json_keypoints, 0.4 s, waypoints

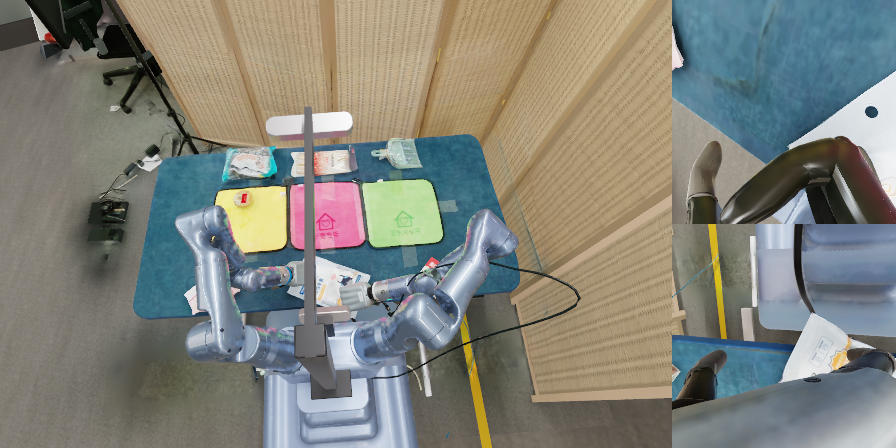R 156 -106 74, 2 -22 -98, 0 98 -22, 104, tips 4 67 145, 4 161 145, -14 84 91, -31 83 84, -45 82 69. L 251 133 46, -16 46 -87, 30 -82 -49, 102, tips 12 64 141, 20 157 143, 32 81 98, 42 80 77, 56 83 63. Camera -144 -27 1236, 46 -2 -89, -7 -100 -2
{"right": {"points": [154.1, -79.9, 190.7, 156.4, -166.3, 86.9, 156.5, -45.2, 60.2], "thumb": [4.3, 66.7, 144.6], "index": [4.2, 161.2, 145.4], "middle": [-13.5, 84.0, 91.5], "ring": [-31.1, 83.1, 83.7], "little": [-45.0, 82.1, 69.1]}, "left": {"points": [269.7, 77.7, 150.6, 269.1, 83.2, 16.1, 232.6, 183.1, 75.6], "thumb": [11.8, 63.6, 141.5], "index": [19.6, 156.6, 142.8], "middle": [32.0, 80.5, 98.0], "ring": [42.5, 80.3, 77.3], "little": [56.0, 82.7, 63.3]}}

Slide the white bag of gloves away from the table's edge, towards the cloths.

{"right": {"points": [120.7, -80.1, 156.0, 117.1, -169.5, 54.8, 121.5, -49.3, 24.5]}, "left": {"points": [267.9, 79.1, 148.3, 265.8, 85.2, 13.8, 229.8, 184.9, 74.2], "index": [19.6, 156.7, 142.8]}}
